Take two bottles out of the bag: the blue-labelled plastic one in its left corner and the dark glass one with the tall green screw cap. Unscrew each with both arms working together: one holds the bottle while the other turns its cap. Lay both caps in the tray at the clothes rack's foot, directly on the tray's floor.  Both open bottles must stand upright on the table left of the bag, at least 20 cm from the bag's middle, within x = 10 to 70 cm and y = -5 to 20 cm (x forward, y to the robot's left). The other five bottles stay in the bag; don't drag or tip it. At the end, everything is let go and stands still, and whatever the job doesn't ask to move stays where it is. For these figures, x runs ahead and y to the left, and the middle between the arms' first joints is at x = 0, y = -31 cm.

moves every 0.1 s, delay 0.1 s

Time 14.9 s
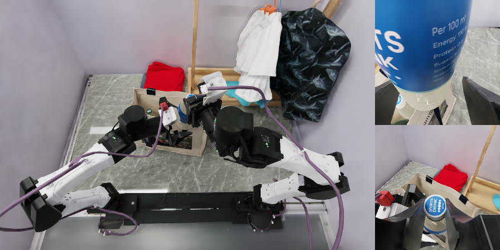C559 R505618344454503589589498546030 L508658347592508538535522409087

L503473505504498494500
L501473503504498494500
L500473501504499494500
L500475501504499494500
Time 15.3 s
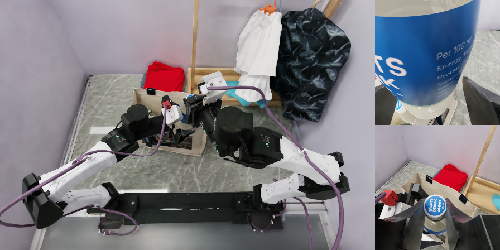C559 R505618344454503589589498546030 L508657348592507539536522410087

L500476501503499495500
L500478501503500495500
L500485500502500496500
L499495500
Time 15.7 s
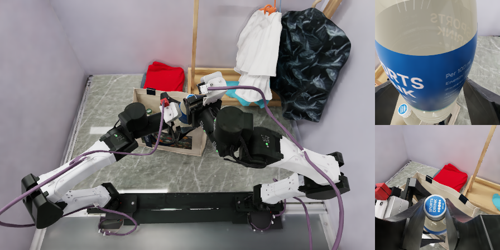C559 R505618344454503589589498546030 L509651348592501539538524411087

L500502499
L500503499
L500504499
L500504499
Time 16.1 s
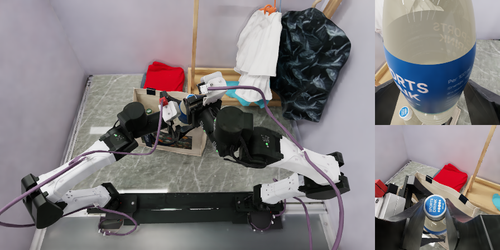C559 R505618344454503589589498546030 L509650348592500539538523411087

L499504499
L499504499
L499504500
L499504500
L499504500
L499504500
L499503499499500501460
L500502500500500501460
L500501500500500500460
L499500500500499500460
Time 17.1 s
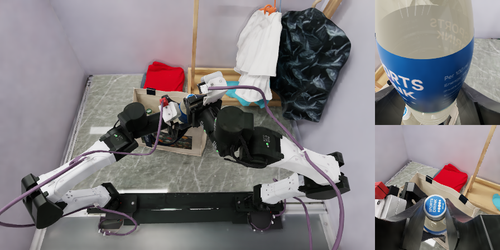C559 R505618344454503589589498546030 L509651348592501539537523410064

L499500500500499500460
L499500500500499501460
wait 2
R500500500500497500490 L499500500500501501490
R500500500500495500490 L499500500499502502490
